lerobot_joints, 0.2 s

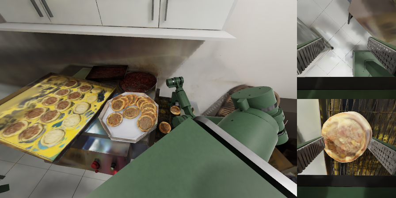R joints 135 -90 113 67 -20 -110 18, 448 -611 20, -4 -4 -100, 65 76 -6, 85. L joints -119 -82 109 -140 -22 147 -36, 446 430 268, 30 -2 -95, -1 -100 2, 85. Torso joints 337. Base. Head -36 45. Camera 99 -35 792, 57 -42 -71, -59 -81 0
{"right_j1.pos": 135.0, "right_j2.pos": -89.8, "right_j3.pos": 112.7, "right_j4.pos": 67.1, "right_j5.pos": -19.9, "right_j6.pos": -110.0, "right_j7.pos": 17.6, "right_grip.pos": 100, "left_j1.pos": -119.1, "left_j2.pos": -82.5, "left_j3.pos": 109.3, "left_j4.pos": -140.5, "left_j5.pos": -22.0, "left_j6.pos": 146.7, "left_j7.pos": -36.5, "left_grip.pos": 100, "t1.pos": 336.8, "forward.pos": 0.0, "left.pos": 0.0, "turn_left.pos": 0.0, "pan.pos": -35.9, "tilt.pos": 44.9}

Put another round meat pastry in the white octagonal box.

{"right_j1.pos": 137.4, "right_j2.pos": -91.0, "right_j3.pos": 107.5, "right_j4.pos": 62.0, "right_j5.pos": -25.1, "right_j6.pos": -112.1, "right_j7.pos": 21.6, "right_grip.pos": 100, "left_j1.pos": -119.1, "left_j2.pos": -82.5, "left_j3.pos": 109.3, "left_j4.pos": -140.5, "left_j5.pos": -22.0, "left_j6.pos": 146.7, "left_j7.pos": -36.5, "left_grip.pos": 100, "t1.pos": 336.8, "forward.pos": 0.0, "left.pos": 0.0, "turn_left.pos": 0.0, "pan.pos": -35.9, "tilt.pos": 44.9}
